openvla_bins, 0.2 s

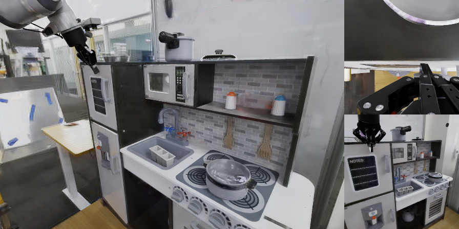R -324 -187 717, 31 76 57, 74 19 -65, 0. Camera 360, -1 -96 -29

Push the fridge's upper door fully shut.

128 128 128 127 128 128 1
